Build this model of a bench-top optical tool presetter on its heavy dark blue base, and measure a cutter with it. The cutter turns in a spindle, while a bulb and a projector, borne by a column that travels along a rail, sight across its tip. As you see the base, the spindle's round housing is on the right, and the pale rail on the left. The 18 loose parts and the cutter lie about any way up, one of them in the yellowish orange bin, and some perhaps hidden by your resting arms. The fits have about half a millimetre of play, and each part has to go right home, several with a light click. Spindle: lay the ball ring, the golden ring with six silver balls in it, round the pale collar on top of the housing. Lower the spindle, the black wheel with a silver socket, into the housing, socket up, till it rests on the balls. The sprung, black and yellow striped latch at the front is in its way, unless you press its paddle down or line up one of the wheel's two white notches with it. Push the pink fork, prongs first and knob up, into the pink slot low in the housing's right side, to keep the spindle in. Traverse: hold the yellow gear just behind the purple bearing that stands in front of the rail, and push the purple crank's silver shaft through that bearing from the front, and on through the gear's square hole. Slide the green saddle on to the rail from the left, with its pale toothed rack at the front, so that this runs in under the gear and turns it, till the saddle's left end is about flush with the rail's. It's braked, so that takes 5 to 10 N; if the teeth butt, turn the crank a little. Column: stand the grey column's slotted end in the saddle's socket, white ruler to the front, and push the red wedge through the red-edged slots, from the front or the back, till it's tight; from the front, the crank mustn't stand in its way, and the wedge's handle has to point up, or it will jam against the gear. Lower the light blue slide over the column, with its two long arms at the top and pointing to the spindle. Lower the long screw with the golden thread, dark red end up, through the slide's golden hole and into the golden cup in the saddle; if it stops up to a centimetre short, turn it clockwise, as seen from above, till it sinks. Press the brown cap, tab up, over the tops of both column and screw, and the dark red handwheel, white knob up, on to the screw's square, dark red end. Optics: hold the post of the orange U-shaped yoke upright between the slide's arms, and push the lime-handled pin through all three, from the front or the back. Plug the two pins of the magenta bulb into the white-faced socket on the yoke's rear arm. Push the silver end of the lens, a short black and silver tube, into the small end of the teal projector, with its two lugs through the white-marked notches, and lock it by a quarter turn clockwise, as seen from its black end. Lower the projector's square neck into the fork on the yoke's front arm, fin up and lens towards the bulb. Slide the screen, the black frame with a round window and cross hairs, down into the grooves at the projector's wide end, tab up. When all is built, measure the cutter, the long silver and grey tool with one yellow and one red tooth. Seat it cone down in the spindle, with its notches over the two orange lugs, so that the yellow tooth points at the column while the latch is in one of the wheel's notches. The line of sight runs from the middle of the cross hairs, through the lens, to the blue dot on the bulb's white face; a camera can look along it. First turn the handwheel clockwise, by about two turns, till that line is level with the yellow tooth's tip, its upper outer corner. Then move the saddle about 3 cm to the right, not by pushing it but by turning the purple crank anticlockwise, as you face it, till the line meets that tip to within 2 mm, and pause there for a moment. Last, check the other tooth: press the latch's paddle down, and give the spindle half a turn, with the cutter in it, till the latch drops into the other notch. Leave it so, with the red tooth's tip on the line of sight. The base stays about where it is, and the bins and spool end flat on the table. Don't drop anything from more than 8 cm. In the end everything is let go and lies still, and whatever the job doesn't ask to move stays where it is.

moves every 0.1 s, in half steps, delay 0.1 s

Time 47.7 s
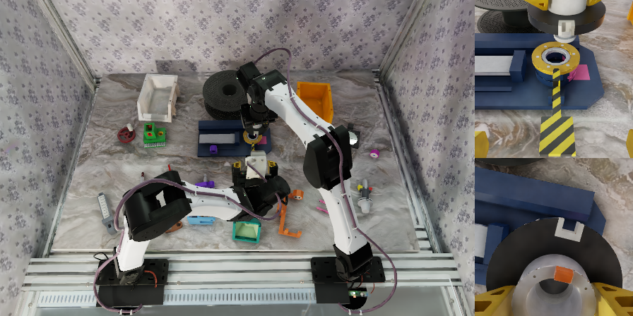C560 R516714401495596528596498526042 L507714368501544590600496501080

R477530493496490506490 L504492498509494500500
R477528493498490505490 L504494498509494500500
R478526490496490506490 L501498497507494501500
R478518490496490506490 L500498500505496502500
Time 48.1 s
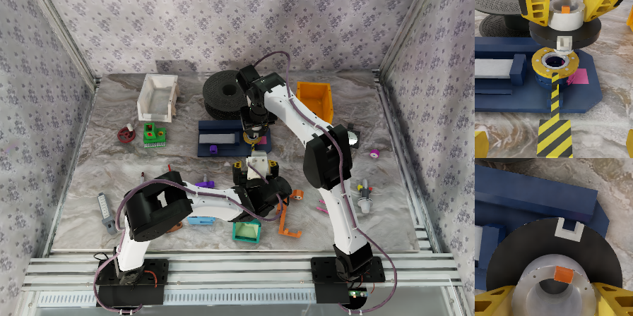C560 R516716401495596528596497526042 L507713367499541591600496502080

R477512493498490505490 L500496500
R477512493498490505490
R477512493498490505490
R481512491498492505490
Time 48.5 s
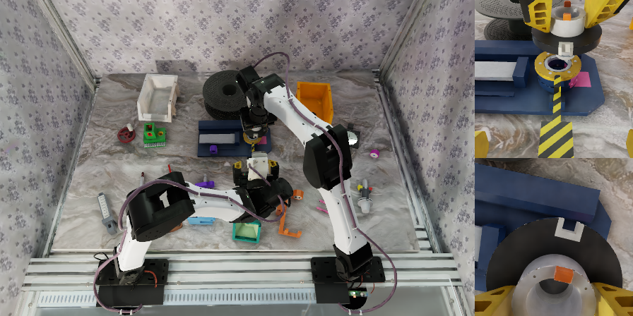C560 R515717401493596528596498528042 L507713367498540592600497504080

R488510492497494503490
R494504496
hold
R501496502
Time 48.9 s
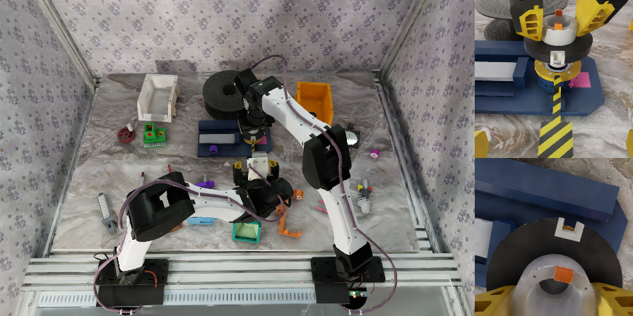C560 R513718400492596527595500530042 L507713367498540592600497504080

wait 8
R502500504
R502502504504500498490
R502502504
R502502504
R503504501
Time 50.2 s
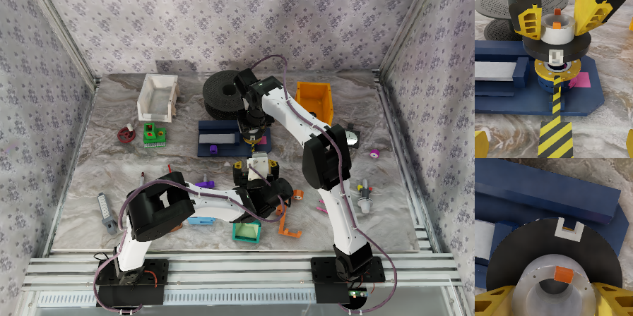C560 R513718401491596528595500530042 L507713367498540592600497504080

R504504498
R504504498
R504502498
R503496501
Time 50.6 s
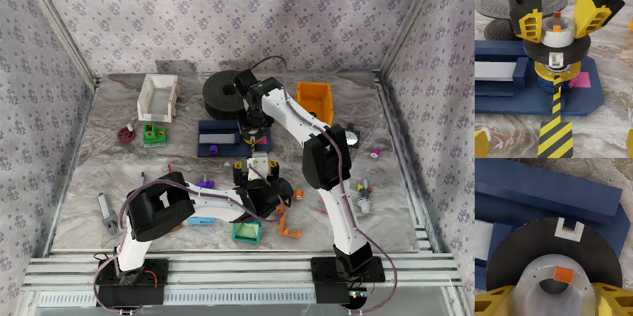C560 R513719401491596527595500530042 L507713367498540592600497504080

R503496501
R503496501
R502494499
R500492500
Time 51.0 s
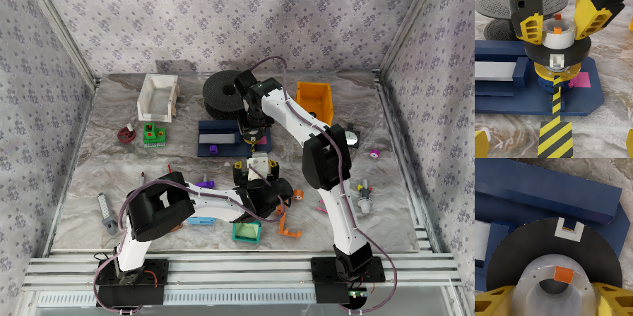C560 R513720401492596527595499531042 L507713367498540592600497504080

R500492500
R500492500
R500492500
R500494500
R500494500
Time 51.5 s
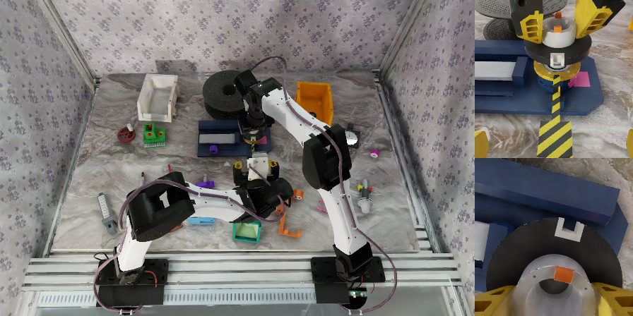C560 R513719401492596528595499530042 L507713367498540592600497503080

hold
R500502500
R499506498
R500508500
R500512500
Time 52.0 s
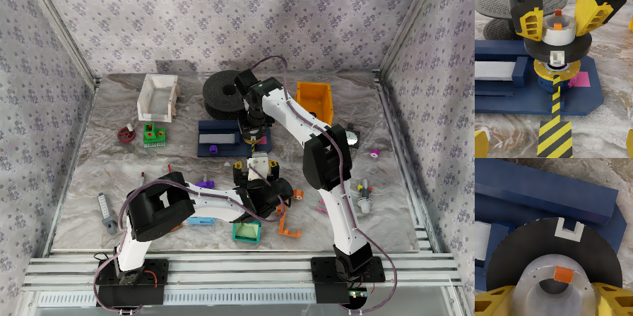C560 R514719401492596528595499530042 L507713367498540592600497503080

R498508501
R498506501
R498504501
hold
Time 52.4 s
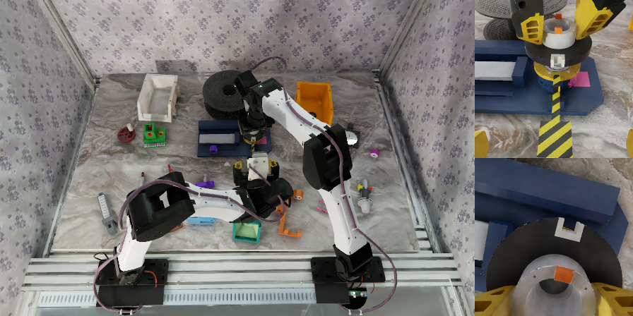C560 R514720401492596528595499531042 L507713367498540592600497503080

hold
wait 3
R498502501
R500506500
R500508500
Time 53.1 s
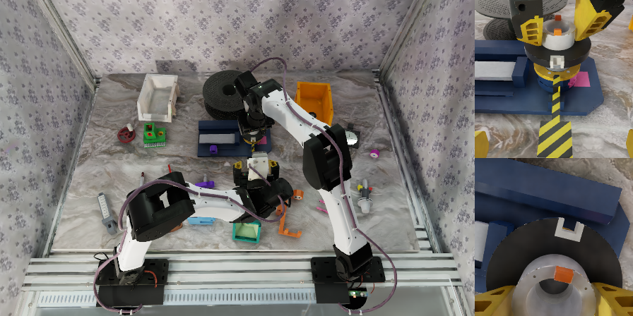C560 R513720401492596528595499531042 L507713367498540592600497503080

R498510501
R498506501
R498502501
hold
